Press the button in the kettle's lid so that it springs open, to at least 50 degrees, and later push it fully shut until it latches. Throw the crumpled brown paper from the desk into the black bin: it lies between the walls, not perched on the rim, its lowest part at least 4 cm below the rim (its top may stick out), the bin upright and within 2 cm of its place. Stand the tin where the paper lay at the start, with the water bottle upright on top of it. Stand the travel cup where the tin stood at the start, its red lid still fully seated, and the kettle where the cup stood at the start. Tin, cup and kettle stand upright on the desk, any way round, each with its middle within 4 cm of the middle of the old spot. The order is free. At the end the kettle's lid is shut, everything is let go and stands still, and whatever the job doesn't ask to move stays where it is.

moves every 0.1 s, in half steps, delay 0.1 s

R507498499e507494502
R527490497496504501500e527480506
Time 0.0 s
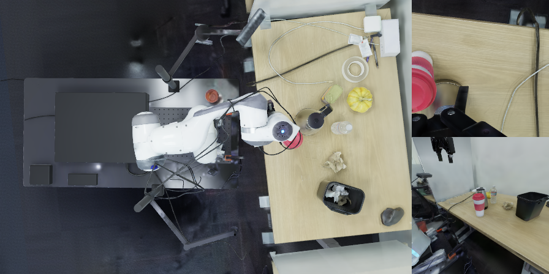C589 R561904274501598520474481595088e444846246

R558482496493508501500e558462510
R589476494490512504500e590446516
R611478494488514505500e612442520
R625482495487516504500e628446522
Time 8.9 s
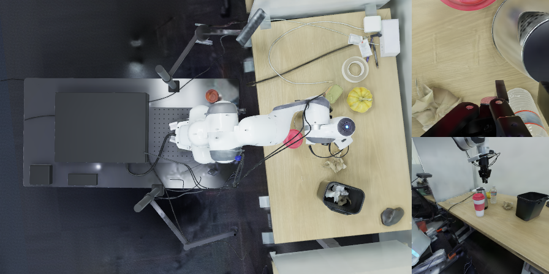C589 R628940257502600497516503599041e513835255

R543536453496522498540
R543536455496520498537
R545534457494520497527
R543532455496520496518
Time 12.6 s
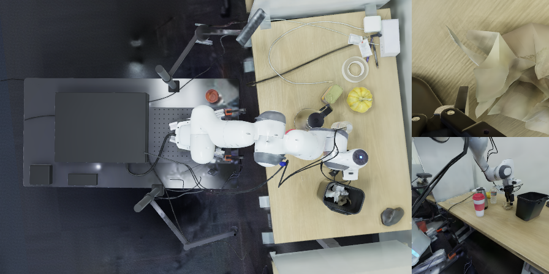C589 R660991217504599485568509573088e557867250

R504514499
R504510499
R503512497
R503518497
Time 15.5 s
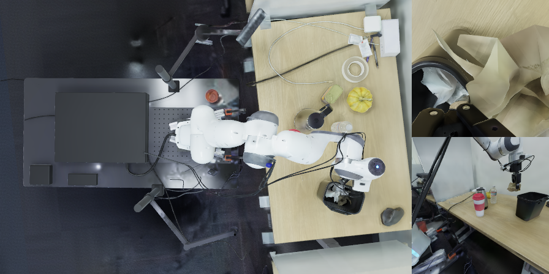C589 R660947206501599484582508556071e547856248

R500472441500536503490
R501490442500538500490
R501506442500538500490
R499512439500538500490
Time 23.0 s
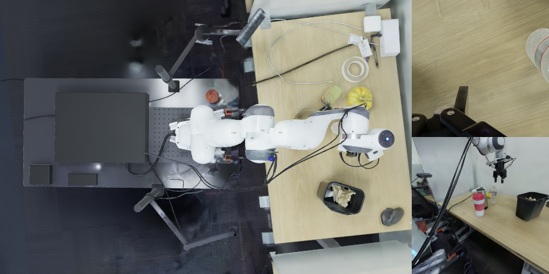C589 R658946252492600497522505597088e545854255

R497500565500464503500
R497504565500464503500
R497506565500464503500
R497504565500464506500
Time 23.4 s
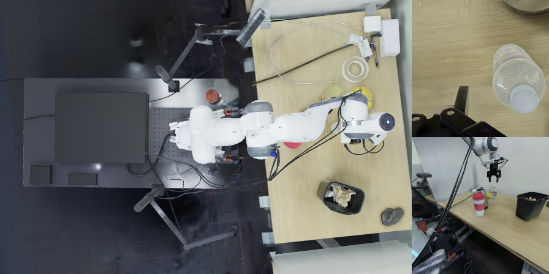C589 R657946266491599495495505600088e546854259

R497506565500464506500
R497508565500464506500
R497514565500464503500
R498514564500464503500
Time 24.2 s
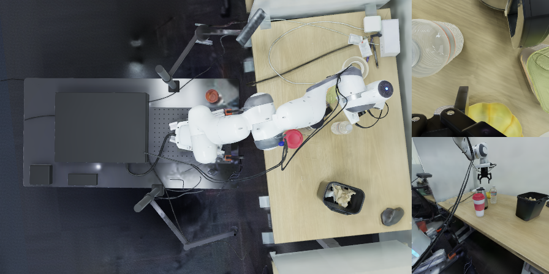C589 R656952293489599490445502583088e550860267

R498514537500480503500
R500512527500484503500
R501514528500480503500
R498520542501480501500
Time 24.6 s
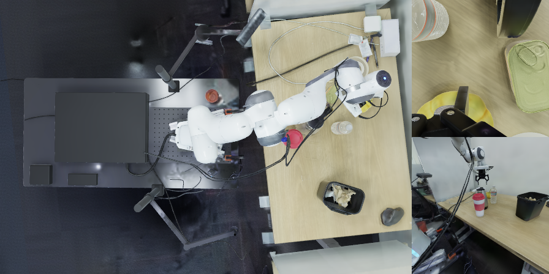C589 R655955301488599488432501574088e551863269

R499512525500488500500
R501506513500490500500
R501506513500490500500
R498510521499490501500
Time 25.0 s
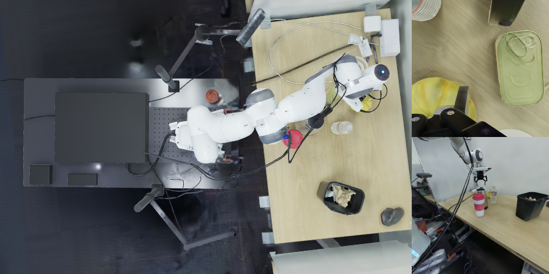C589 R655958306489599487426500568088e553865271

R501508518499490501500
R501506513501492501500
R499504511501492501500
R498506513501492501500
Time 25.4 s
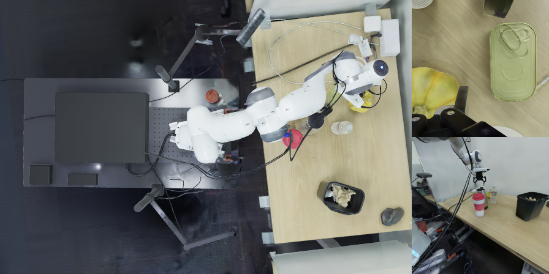C589 R655959309489598486423500563088e553866273

R499506514500494500500
R501504507
hold
hold
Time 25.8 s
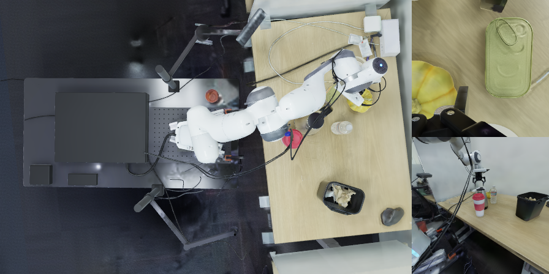C589 R654960311489598486421500561088e554867273

hold
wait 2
R497524497500498500488
R493548493500496500488
R493564490500498500491
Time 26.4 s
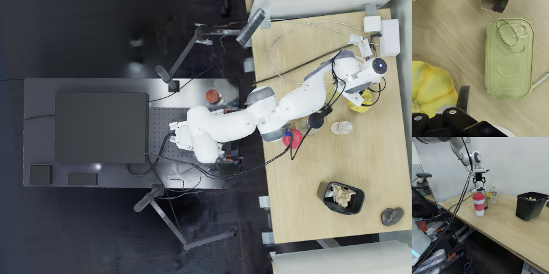C589 R654964310489598486420500560076e554868273

R495560488
R495552491
R493550493
R496534496
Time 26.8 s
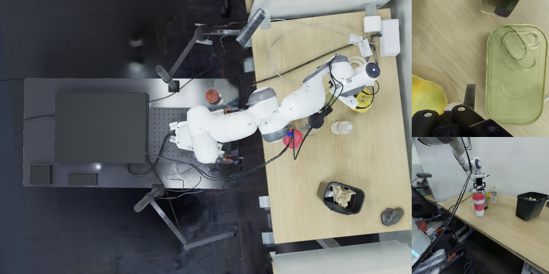C589 R652976309489598486420499560077e555869273

R497526494
R497522494
R497528494
R499526496
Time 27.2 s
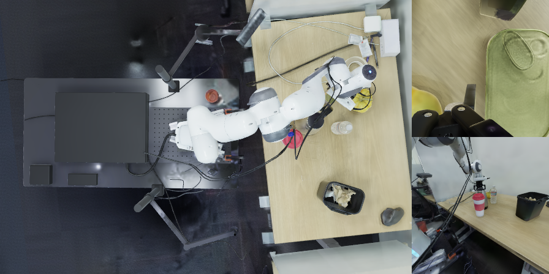C589 R652982308489598486420499560077e556871273

R499514499
R497510497
R497512497
R499516496
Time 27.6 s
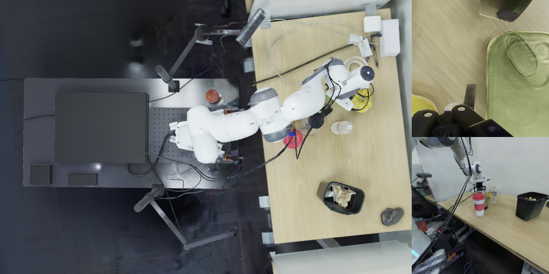C589 R651985307489598486420499560077e557872273

R500516497
R500512497
R499506499
hold
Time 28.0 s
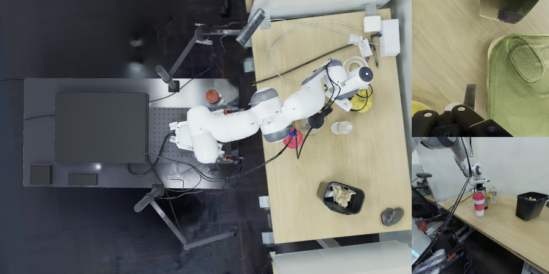C589 R651987307489598486420499560077e557873273

hold
hold
R500498500500500500460
R500498500500500500460
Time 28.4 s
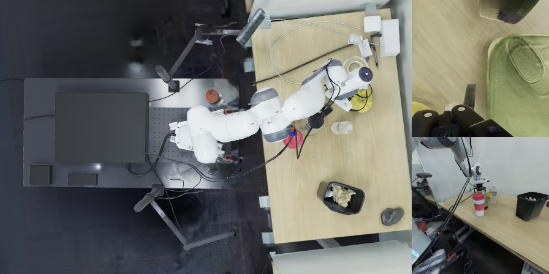C589 R651987307489598486420500560074e557873273

R499498499500500500460
R499500499500500500460
R499500499500500500460
R500500500500500500460
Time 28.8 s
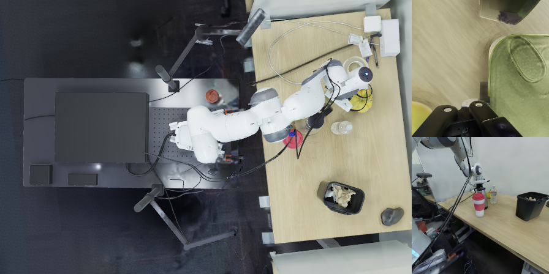C589 R651987307489598486420500560057e557872273

R500500500500500500460
R507452510
R512406522
R513368520
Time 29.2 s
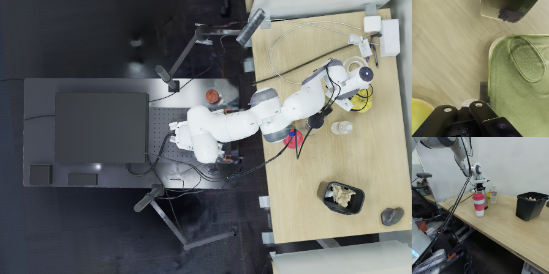C589 R653979308490598486420500560057e556871273

R508372512
R506390489501498501490
R504392478
R500384467500496500490
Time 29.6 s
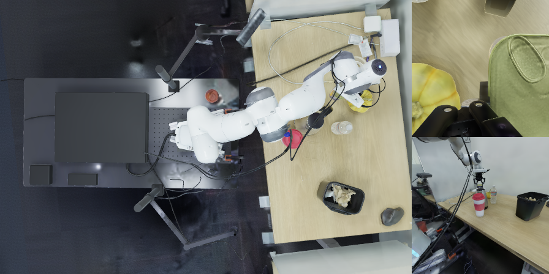C589 R654958308489598486419500559057e552865272

R500384465
R502410452500496500490
R506430435501494501490
R504466456
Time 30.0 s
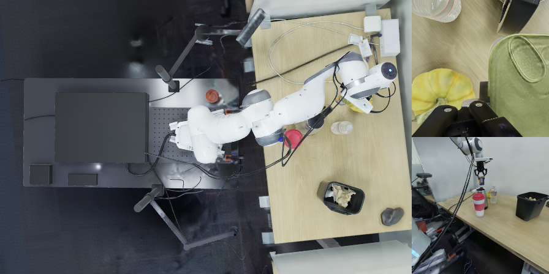C589 R655935297490598485417500556057e548859269

R499488490
R496502514
R501500507
R506494495
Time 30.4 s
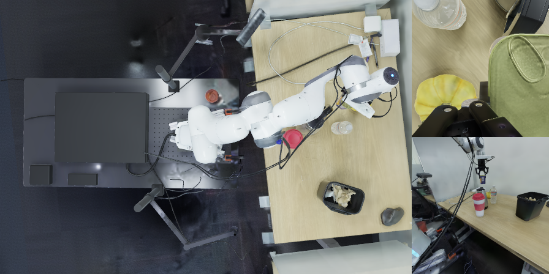C589 R654935296490598485417500556057e548858267

R503494497
R500498503
R500500503
hold
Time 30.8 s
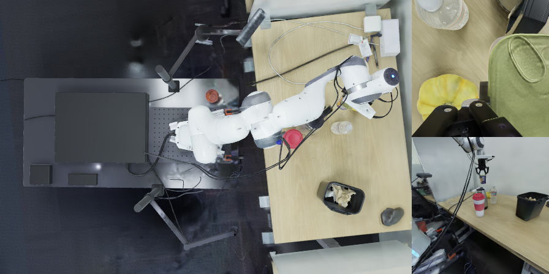C589 R655934296490598485417500556057e548858267

hold
hold
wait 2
R501492472500498500490
R503482443500496500490
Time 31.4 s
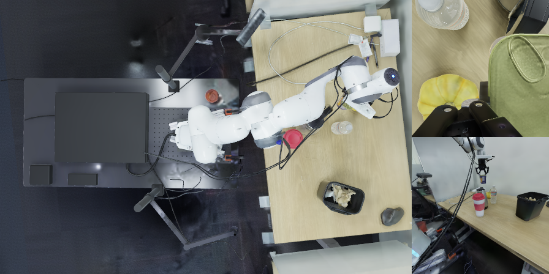C589 R655934295490598485417500555057e547857266

R504482424500494500490
R501488429500494500490
R500496438500494500490
R503494435500494500490
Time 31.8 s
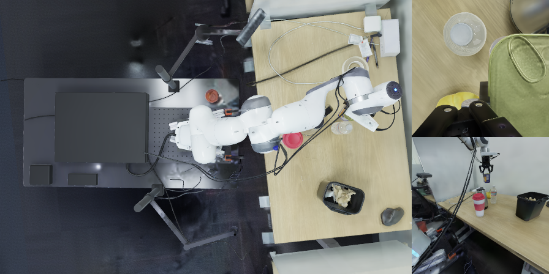C589 R656931279490598485415500552057e546855262

R502490428500494500490
R502492431500492500490
R502494434501492499490
R503492432501494499490
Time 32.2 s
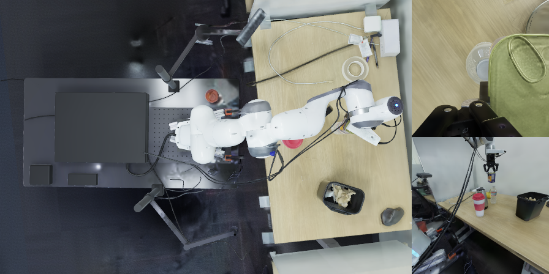C589 R657929265491598484412499548057e544853258

R502496431500494500490
R502502434500494500490
R503516438500494500490
R505524437501494499490
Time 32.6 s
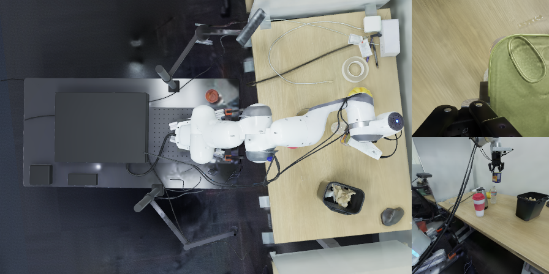C589 R658930250491598484411499545057e544853254

R503538443500494500490
R504548451
R503558462499496499490
R503562465
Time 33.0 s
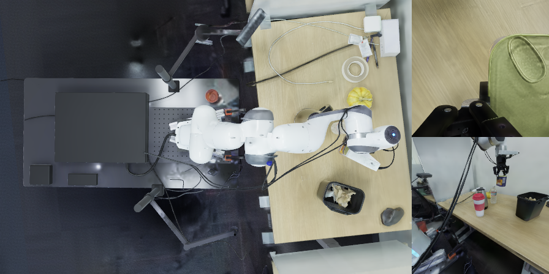C589 R658937241491598484409499542057e545853251

R500562467
R502562469500496500490
R503562468
R503562468
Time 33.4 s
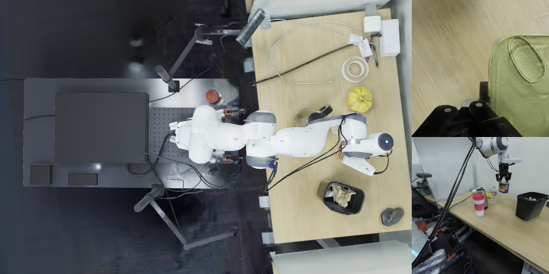C589 R658952233492598484409499540057e547856248

R503562468501496499490
R502562469
R502562469
R502560469499496499490
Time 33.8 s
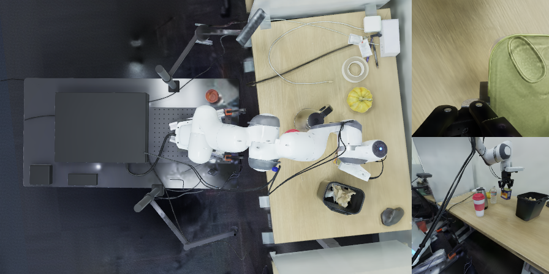C589 R659965226492598484408499539057e550860245

R504560469
R501556472
R501536480
R501528489
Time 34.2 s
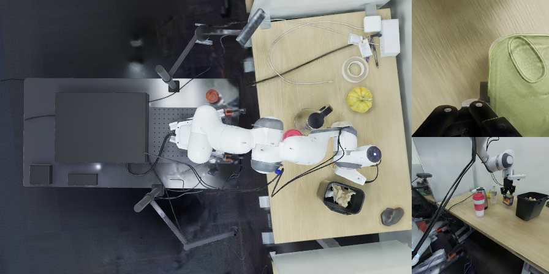C589 R659977220493598484407499538057e554864243

R500526494500498500490
R502532493
R503530492
R502516493
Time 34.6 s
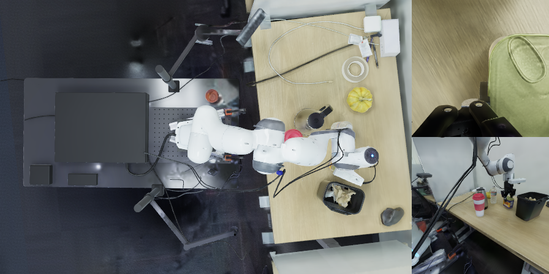C589 R659983219493598484407499537057e555866242

R500510497
R500514500
R500516500
R500516500
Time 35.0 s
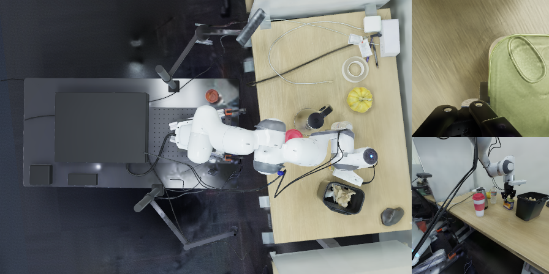C589 R659985219493598484407499537057e556868242

R500512500
R499508499
hold
hold
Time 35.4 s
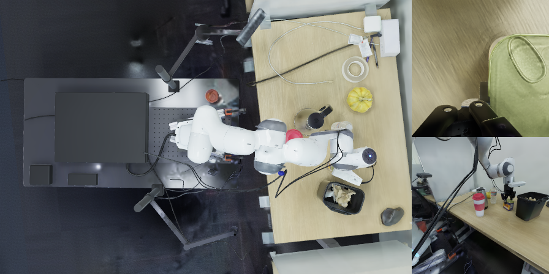C589 R659987219493598484407499537057e557869242

hold
hold
R500498500500498500520
R500498500500498500520
R500498500500500500520
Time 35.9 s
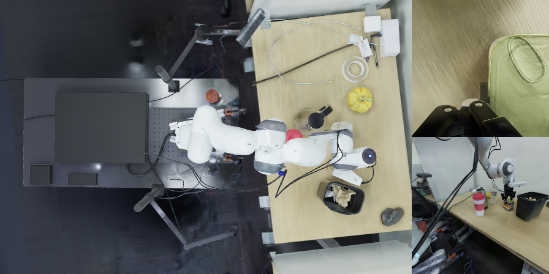C589 R659986219493598484407500536064e557869242

R497502500500500500513
R497506500
hold
hold
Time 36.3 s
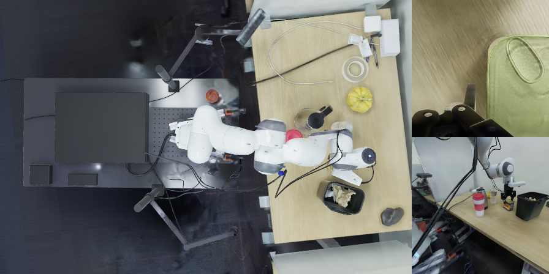C589 R659987219493598484407500537077e556867242

hold
R492458510497496500500
R485414516496492501500
R458394540487482501500
R439412555483472502500
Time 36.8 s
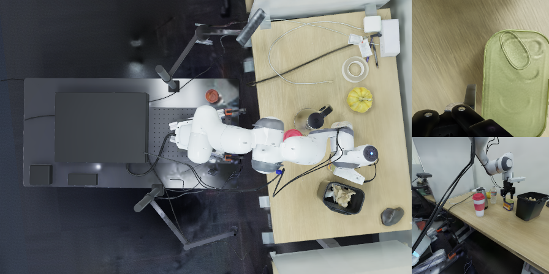C589 R657972222494598479404501530077e550860245

R430440566479468500500
R435436559479470500500
R436426555479470500500
R433426558480470502500
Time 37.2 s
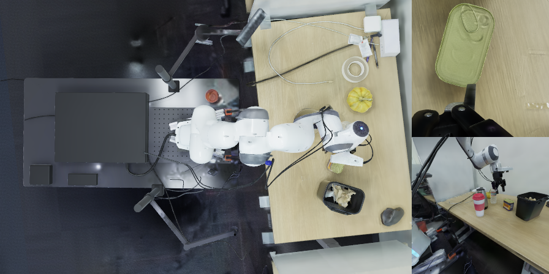C589 R643958235500593463400502506077e535846253

R435430559480468502500
R435428556479468500500
R434428555480470499500
R431428552479470500500
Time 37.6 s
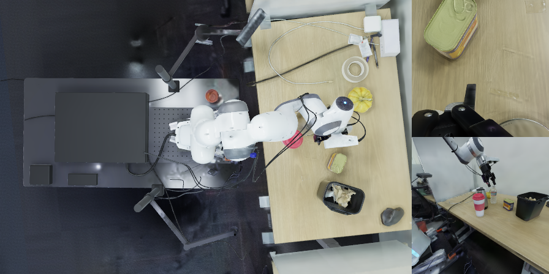C589 R631943248510587451402501482077e516837257

R430434536479472495500
R432442524478474488500
R431466514481474485500
R433484515481476485500
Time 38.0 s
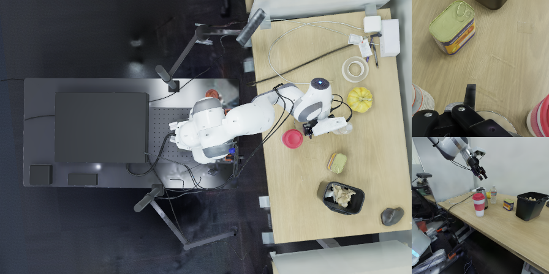C589 R617930254526577442408502462077e496833258

R437510514481478488500
R440524514481478488500
R441534513482478486500
R443534511482478486500
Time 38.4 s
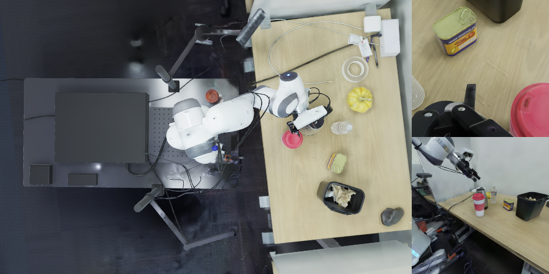C589 R605934258542566438416504446077e481832258

R443536511482478486500
R447540513482478486500
R453548510484480488500
R457552509486484491500
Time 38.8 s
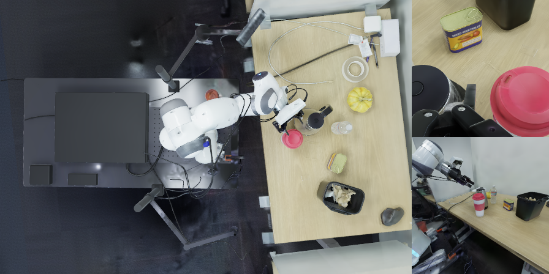C589 R594942260558553438426502433077e474833258

R467556508490488492500
R470560508493492493500
R476564506495492494500
R478564506493492495500
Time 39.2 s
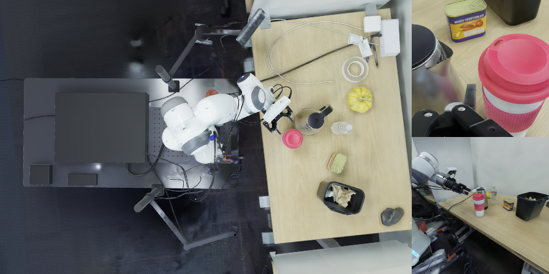C589 R587954262564547440431502428077e480833261

R483558502494494497500
R487550504494496497500
R491538502496496496500
R496522501
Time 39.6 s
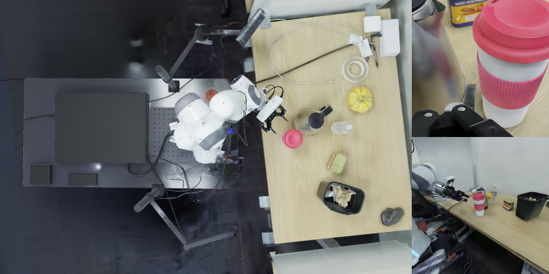C589 R584964263567544440434500425077e491833264

R496518501499498499500
R494516503
R493522501499498499500
R494520500
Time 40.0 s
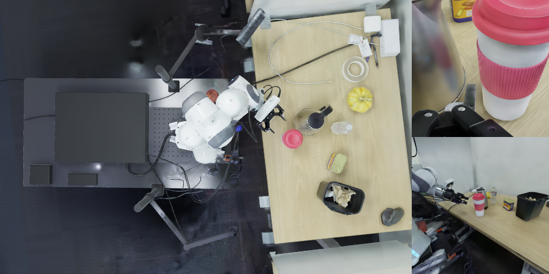C589 R583968263569542441435500424077e498833266

R496516501499498499500
R496514501499498499500
R496512501497498497500
R496514501
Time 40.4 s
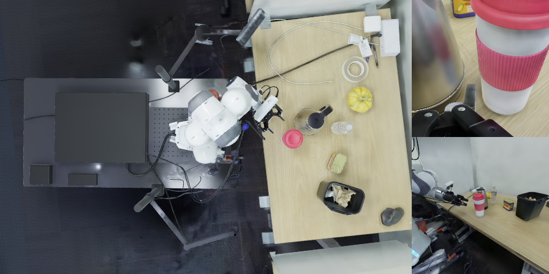C589 R582971263570541441436500423077e503834267

R497508503
hold
hold
hold
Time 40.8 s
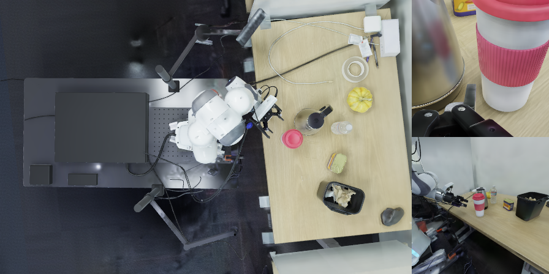C589 R582972263570540441436500423077e503834267

hold
R513458485500498500512
R530418470500498500512
R531428466501498501509
R521474473
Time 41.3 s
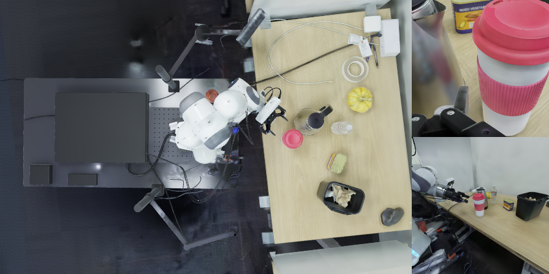C589 R587959259571540442437500422088e495833265

R511538485
R512560495
R507572499
R510568496
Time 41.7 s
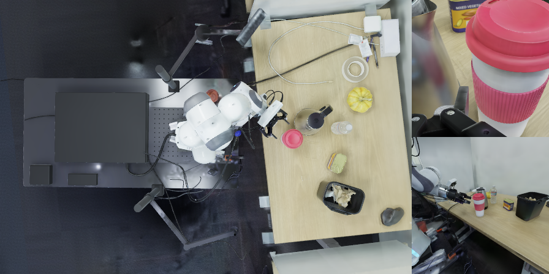C589 R588970257571541442437499422088e502834264

R525556483
R534546475
R528526477
R524518481
